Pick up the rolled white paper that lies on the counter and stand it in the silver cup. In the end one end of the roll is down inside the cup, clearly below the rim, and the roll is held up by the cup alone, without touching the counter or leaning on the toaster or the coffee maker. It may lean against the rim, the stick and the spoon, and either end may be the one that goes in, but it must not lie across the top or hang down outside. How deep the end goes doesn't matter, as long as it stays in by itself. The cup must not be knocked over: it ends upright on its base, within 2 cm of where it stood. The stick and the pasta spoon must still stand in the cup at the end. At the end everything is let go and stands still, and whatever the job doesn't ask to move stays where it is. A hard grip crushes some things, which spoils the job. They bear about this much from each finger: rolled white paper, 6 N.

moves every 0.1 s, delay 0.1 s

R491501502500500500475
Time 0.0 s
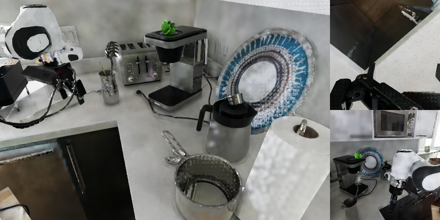C532 R408601432504599512412498547088e365501316

R481503504501500500475
R459504508503502498478
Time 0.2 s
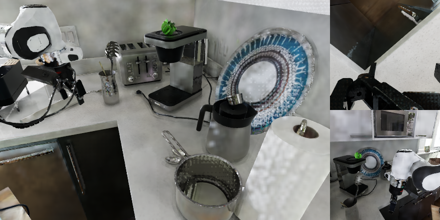C532 R407602432504599512412498547080e365501316

R439505512505504497488
R423505513506505496500
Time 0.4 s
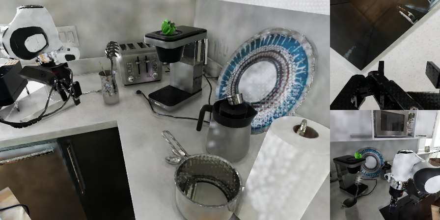C532 R402602434505599513412498547064e364502316

R417502510507506495500
R417501508508506494500
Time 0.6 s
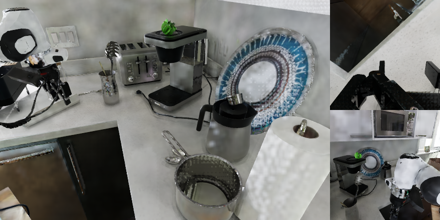C532 R390603437506599515412498548063e362502316

R421501507509507493500
R426506509509507492500
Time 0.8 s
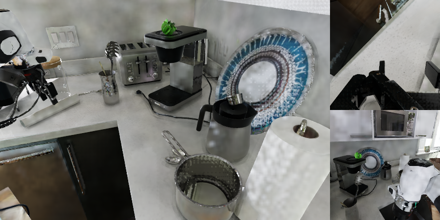C532 R377604439509598518413498550063e360502314

R430511510509507492500
R442517512508507493500
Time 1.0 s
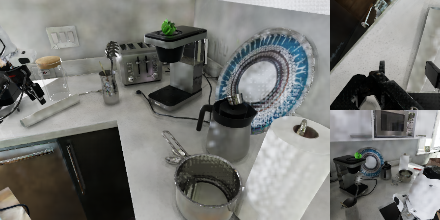C532 R364604440513597522415499552063e357502314

R452522514507506495500
R471522513504505497500
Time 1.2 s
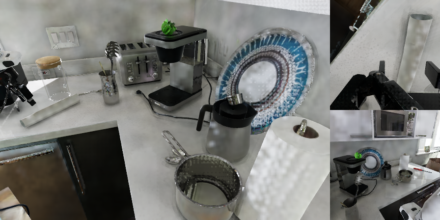C532 R354606441517595526416500554063e355503314

R483519513503503499500
R494511512
